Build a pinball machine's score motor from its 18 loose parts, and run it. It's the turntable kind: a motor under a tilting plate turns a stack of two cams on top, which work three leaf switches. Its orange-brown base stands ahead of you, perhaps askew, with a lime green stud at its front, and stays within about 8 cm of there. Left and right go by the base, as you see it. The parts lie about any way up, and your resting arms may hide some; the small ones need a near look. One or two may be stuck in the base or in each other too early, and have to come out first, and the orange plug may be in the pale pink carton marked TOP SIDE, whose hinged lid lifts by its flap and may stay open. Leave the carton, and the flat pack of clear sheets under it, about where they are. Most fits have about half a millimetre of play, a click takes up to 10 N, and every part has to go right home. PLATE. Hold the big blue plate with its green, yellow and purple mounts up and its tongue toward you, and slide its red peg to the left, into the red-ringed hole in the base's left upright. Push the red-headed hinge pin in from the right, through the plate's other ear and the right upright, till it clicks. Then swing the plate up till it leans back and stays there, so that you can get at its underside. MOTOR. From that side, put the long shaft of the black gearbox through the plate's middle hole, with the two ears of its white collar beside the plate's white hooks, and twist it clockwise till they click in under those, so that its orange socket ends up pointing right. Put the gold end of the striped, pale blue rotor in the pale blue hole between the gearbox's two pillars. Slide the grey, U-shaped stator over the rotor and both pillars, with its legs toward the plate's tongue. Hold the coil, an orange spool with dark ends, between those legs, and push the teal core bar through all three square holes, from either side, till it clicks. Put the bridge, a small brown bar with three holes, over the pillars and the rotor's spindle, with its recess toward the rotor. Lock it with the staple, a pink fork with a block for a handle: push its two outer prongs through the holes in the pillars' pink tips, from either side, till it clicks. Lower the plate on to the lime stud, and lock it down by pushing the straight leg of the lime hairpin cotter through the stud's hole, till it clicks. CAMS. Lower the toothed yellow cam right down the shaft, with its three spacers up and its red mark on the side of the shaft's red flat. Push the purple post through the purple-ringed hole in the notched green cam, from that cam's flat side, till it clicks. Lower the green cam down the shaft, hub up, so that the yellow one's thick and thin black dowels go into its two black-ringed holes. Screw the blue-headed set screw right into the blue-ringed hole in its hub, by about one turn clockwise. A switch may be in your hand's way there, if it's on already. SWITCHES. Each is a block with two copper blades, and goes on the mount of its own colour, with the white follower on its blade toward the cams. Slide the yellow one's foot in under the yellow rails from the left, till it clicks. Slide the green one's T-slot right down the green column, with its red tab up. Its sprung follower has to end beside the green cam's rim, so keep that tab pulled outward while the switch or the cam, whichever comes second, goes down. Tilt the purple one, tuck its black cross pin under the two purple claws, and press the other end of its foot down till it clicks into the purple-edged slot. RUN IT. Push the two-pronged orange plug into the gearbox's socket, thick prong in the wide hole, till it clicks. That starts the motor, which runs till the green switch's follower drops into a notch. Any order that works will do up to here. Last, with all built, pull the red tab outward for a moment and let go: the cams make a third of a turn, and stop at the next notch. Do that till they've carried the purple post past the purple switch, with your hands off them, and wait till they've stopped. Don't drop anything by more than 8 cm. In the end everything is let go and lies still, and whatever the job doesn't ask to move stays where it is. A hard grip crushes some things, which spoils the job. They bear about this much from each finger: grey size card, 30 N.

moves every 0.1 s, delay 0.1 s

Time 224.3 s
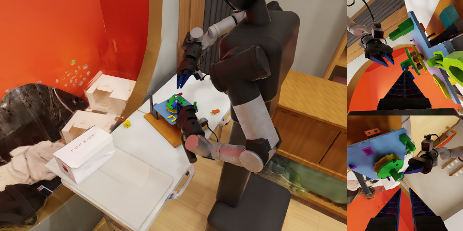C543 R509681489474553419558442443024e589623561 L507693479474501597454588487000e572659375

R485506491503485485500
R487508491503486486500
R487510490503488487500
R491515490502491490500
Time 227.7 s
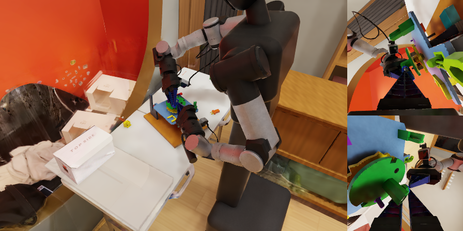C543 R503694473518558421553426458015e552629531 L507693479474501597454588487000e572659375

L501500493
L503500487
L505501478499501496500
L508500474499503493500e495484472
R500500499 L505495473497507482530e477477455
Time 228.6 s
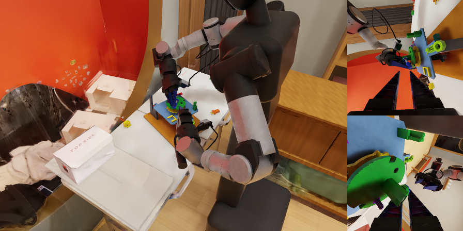C543 R503695471518558420553426458015e551629531 L509689462493514599496599485029e554644351

R500497488 L492477488496512471500
R503489488496499504490 L493477492496514468500
R505484491493499507490 L494480495495514466500
R506480493490498509490 L496489501495512472500
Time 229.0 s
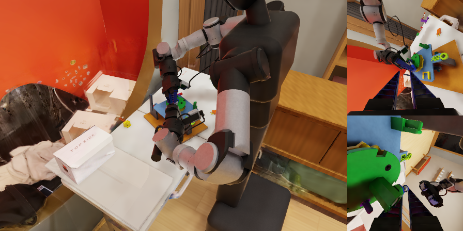C543 R503693468516556419555427460015e553629533 L506679458518517597539589477030e531631345

R507478494488498511490 L500496505497509478500
R506478496488499511490 L503500507499505488500
R506478496489499511490 L503502507500502498500
R504480495490498510490 L503502504
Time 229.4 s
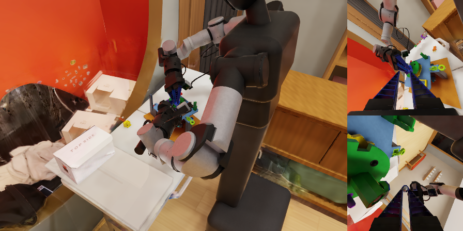C543 R507685466511545412567431473015e560632540 L506677460532514594557576469030e518629348

R504483497491499508490 L502501502
R503487498493500506490
R501491499495500504490
R499494498497500502490
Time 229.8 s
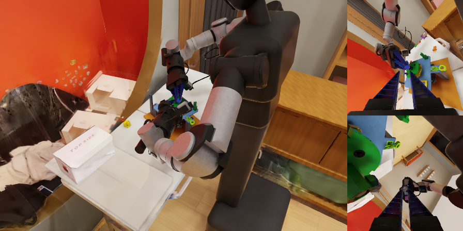C543 R509679465508537407574436481015e564634542 L506678460533514593557576469030e518629349

R499497499
R499498499
R499498499
R499497499
R499498499
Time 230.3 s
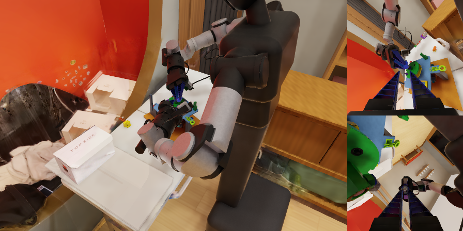C543 R509678465508535407575436482015e564634542 L507678461533514593557576469030e518630349

hold
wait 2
L502501505
L505503511500501499500
L506504516
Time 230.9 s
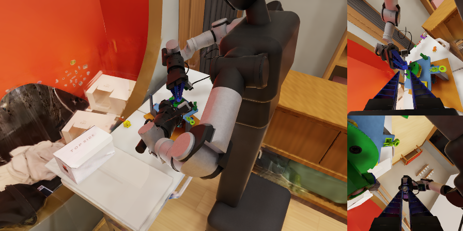C543 R508678465508535407575436482015e564634542 L507678462533514593557576468030e517630349

L506504517
L505502513
L503500509
L501500505
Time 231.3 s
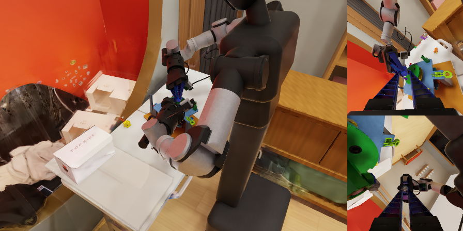C543 R508678465508535407575436482015e564634542 L510679468534514593557575468030e516634352

L500500502
L500501501500500499470
L499501500500500499470
L499500500500500500484
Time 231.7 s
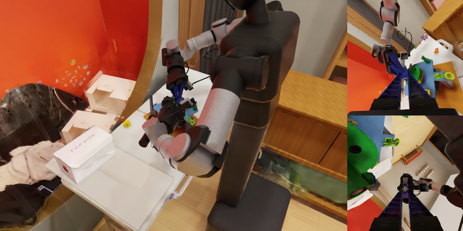C543 R508678465507535407575436482015e564634542 L510679469534514593557575468016e516634352

L499500500500499500485
L499500500500499500485
L499500500500500500485
hold
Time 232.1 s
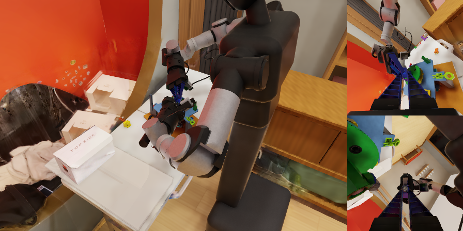C543 R508678465507535407575436482015e564634542 L510679469534514593558575468015e516634352

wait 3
R500500500501500500514
R500500500501500500509
R500500500500499500507
hold
hold
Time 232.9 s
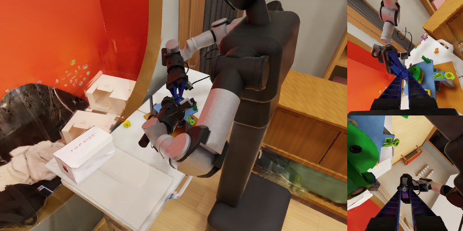C543 R508678465508535407575436482024e564634542 L510679469534513593558575468015e516634352

hold
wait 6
R500497507
R499494514
R498493525501506501500 L500500499500497492490
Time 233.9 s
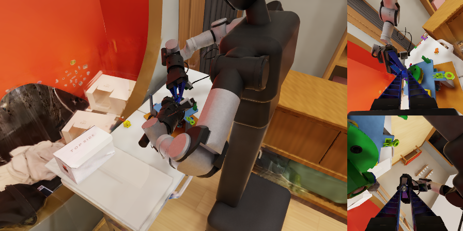C543 R509677466509535407575436483024e565634543 L510679469534513593558575468015e516635352

R498493531502511502500 L499501497500494483490
R504498528503518502500 L500506496500490473490
R506501521504522503500 L500509496499488466490
R512504518504522504500 L502514497499487463490
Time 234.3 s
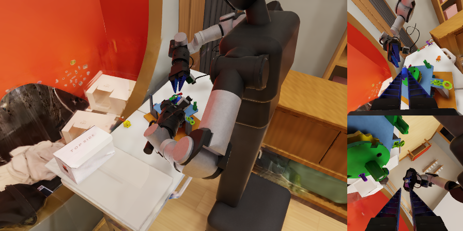C543 R508676478488539409571439465024e578631553 L509680468526505596580555476015e520638352

R511503517504522504500 L501516499500487464490e531521502
R511504517504523503500 L501519501500487464490e535522504
R510502517504523503500 L499517502500486465490
R510502515503520503500 L499517504499486464490
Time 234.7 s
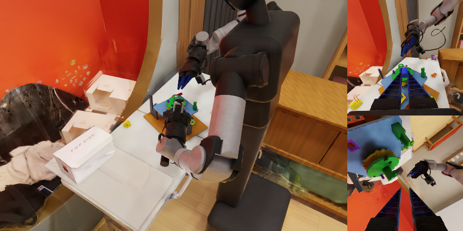C543 R511678486456544421558447438024e600627562 L509686469507496600600505493015e531645353

R509503512503517502500 L501517505500487464490
R507503508502512501500 L501511507500489469490e528510504
R506501505501508501500 L501508507500490473490e527508504
R503501503501504501500 L498502505500492482490
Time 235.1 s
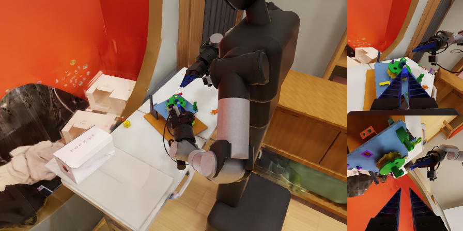C543 R513679490439545435544451425024e612623564 L509691471488498599590458510015e540649355

R502501501 L500502504500495487490
L501500502501497493490
hold
hold
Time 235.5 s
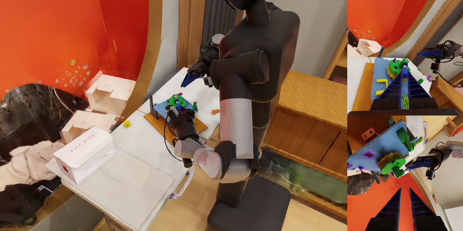C543 R514679491437545436543451424024e613623564 L508692473481501598582444516015e544650355

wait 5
L499501502500500498490
L499501504500500496490
L498501507501500494490
L498500508501500494490
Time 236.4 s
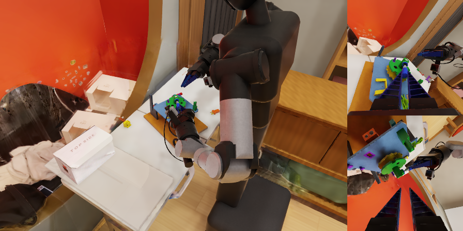C543 R514679491437545436543451424024e614623564 L508692474481501598579441516015e543650356

L498500507501500495490
L499500507501500496490
L499500507501500496490
L498501507501500497490
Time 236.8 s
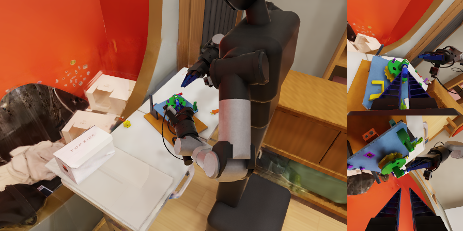C543 R514679491437545436543451424024e614623564 L508692476480500598575435515015e542651357

L498501505
L499500503
hold
hold
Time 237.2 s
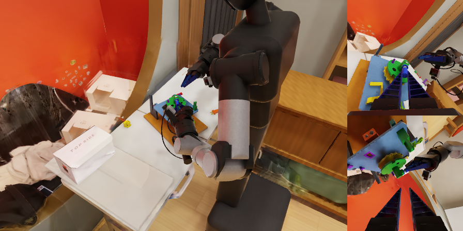C543 R514679491437545436543451424024e614623564 L507692478480500598573434515015e542652358

hold
L499500501498500509490
L500500501496500519490
L499500500493500531490
L499499500491500540490
L499500500491500542490
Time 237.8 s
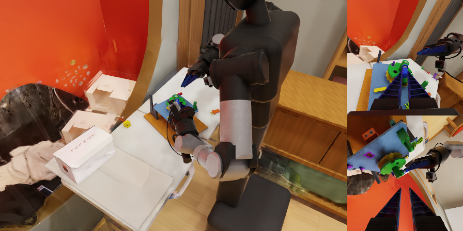C543 R514679491437545436543451424024e614623564 L508692478481500598592465518015e545653359

L499500500492500541490
L499500499492500542490
L499500499492499542490
L499500499492499541490
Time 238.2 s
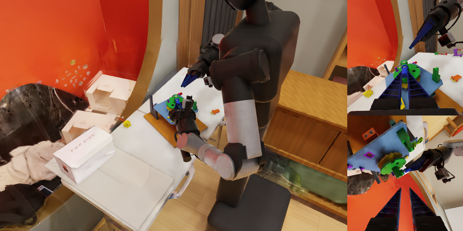C543 R514679491437545436543451424024e614623564 L508693479482501598594529517015e553655362

L499501499492500541490
L499501499492500541490
L499501499492500541490
L499501499491500542490
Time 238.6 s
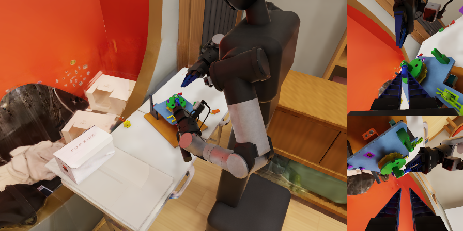C543 R514679491437545436543451424024e614623564 L508693479481501598558581510015e561658367

L498501499491500542490
L499501499492500541490
L499501499492500541490
L499501500492500541490
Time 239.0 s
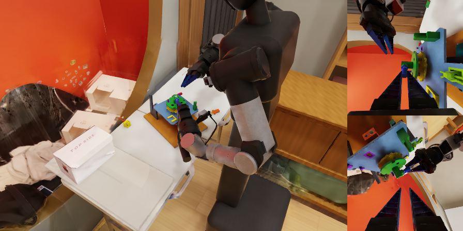C543 R514679491437545436543451424024e614623564 L507693479482501598498600498015e567660373

L498501500492500542490
L498501499492500542490e498502503
L498501499492500541490e495501499
L500501501491500541490
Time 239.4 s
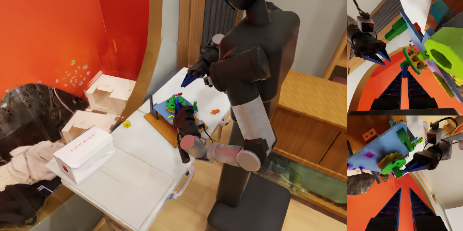C543 R514679491437545436543451424024e614623564 L506693479481501598439578487015e569661377

L499501501492500542490
L498500500493500536490e495502500
L498500500494500530490e491500494
L501500500495501522490
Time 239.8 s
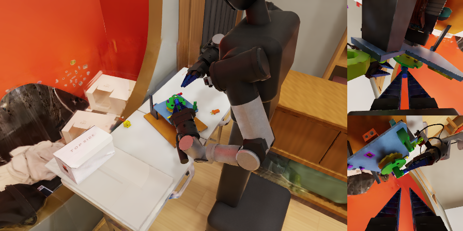C543 R514679491437545436543452424024e614623564 L506693479480501598407530481015e569662379

L500500500497501515490
L499500500498500508490
Le495499495
Le495499494
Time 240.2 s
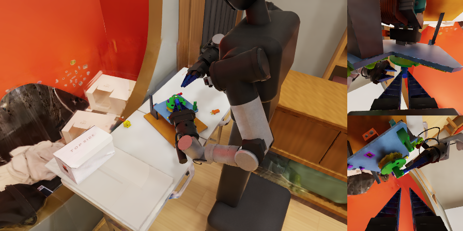C543 R514679491437545436543452424024e614623564 L506693479480501598403512480015e568662378

hold
hold
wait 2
L500500500498501509490
L500500500496501519490
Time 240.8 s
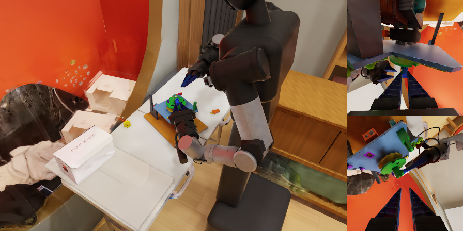C543 R514679491437545436543452424024e614623564 L506693479480501598402509480015e567662377

L499500500495500529490
L499500500493500536490e496501499
L498500500492500539490e494500495
L500500500492501539490
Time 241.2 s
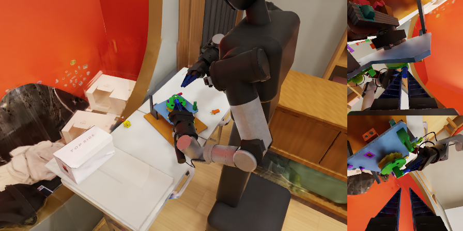C543 R514679491437545436543452424024e614623564 L506693479480501598409462482015e567662378

L500499500492501539490
L499499500492500539490
L499499500493500539490e497499496
L499499500493500539490e495498493
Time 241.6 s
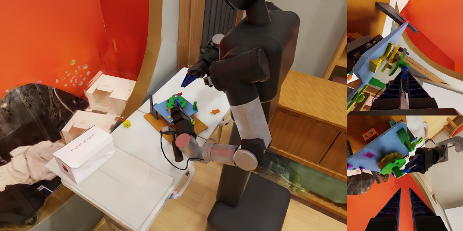C543 R514679491437545436543452424024e614623564 L506692480480501598447416490015e567663379

L501500500493501533490
L501499501494501528490
L500499500496500520490
L500499499498500513490e496497491
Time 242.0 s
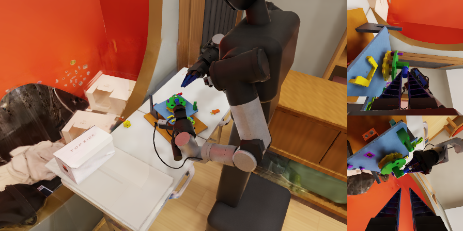C543 R514679491437545436543452424024e614623564 L506692480481501598491400499015e566663378

L500500499499500506490e494497490
hold
hold
hold
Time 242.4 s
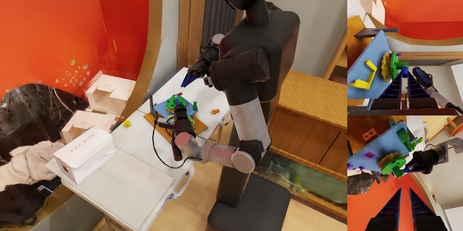C543 R514679491437545436543452424024e614623564 L506692480481501598500400501015e565662376

hold
L500500500499500507490
L500500500497500513490
L500499500496500520490
L500499500495500525490e500498496
L500500500495500526490e500498495
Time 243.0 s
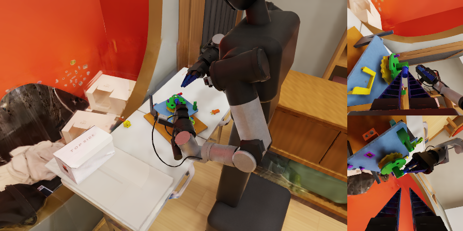C543 R514679491437545436543452424024e614623564 L506692480481501598524403505015e566662377

L501500500495500526490
L500500500495500523490
L499500499496499520490
L499500499497499514490
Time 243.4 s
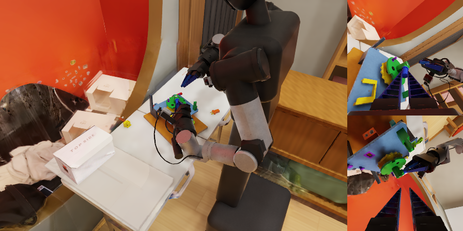C543 R514679491437545436543452424024e614623564 L507692480481500598557418511016e567662377

L499500499498499509490
L499500499499500505490
hold
hold
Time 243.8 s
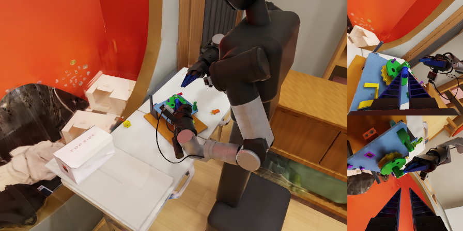C543 R514679491437545436543452424024e614623564 L507692480481500598565425513016e569662378

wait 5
L499501499500500500514
L499501499500500500510
L500500500500500500508
L502499501
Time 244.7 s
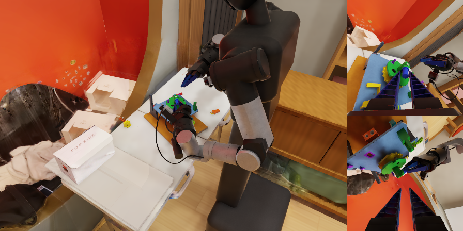C543 R514679491437545436543452424024e614623564 L506692480481501598566426513026e569662379

L502500501
hold
hold
hold
